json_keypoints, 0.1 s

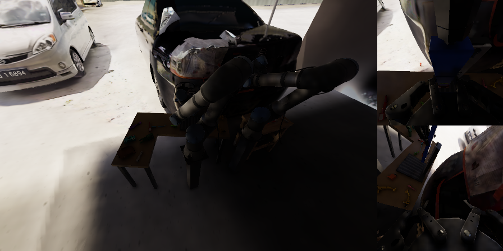R 411 -224 857, 52 46 -71, 83 -11 54, 88. L 430 179 736, 67 -26 -70, -37 -93 0, 45. Camera -509 482 1448, 66 -24 -71, -35 -94 0
{"right": {"points": [347.8, -279.3, 942.4, 366.0, -217.7, 827.7, 455.5, -229.3, 886.0]}, "left": {"points": [349.6, 210.7, 819.9, 417.5, 148.7, 736.2, 441.6, 209.5, 736.3]}}

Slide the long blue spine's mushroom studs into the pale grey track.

{"right": {"points": [357.8, -231.3, 935.2, 376.3, -168.8, 821.0, 456.8, -156.8, 891.2]}, "left": {"points": [349.6, 211.0, 820.1, 425.0, 167.6, 736.4, 434.3, 191.0, 736.5]}}
